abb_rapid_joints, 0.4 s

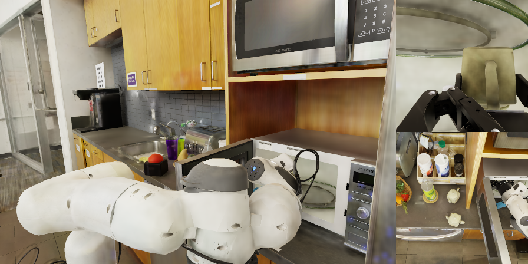R joints 93 -86 -103 -105 -145 164 59, 735 -186 110, 92 6 -38, -6 100 1, 65. Camera -231 -559 504, 74 65 -19, 65 -76 -4
MoveAbsJ [92.8,-86.5,-103.0,-105.2,-144.5,163.7,58.6], vmax, fine, tool0;
g_MoveTo 65.1;

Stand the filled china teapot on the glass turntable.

MoveAbsJ [93.0,-87.3,-103.2,-104.8,-146.5,163.3,59.4], vmax, fine, tool0;
g_MoveTo 76.6;
